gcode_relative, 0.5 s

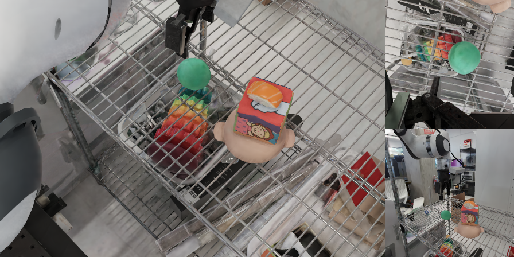R 720 136 151, -1 0 -100, -97 -26 1, 88. Camera 338 -246 837, 32 33 -89, 71 -70 0

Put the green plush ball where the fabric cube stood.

M2
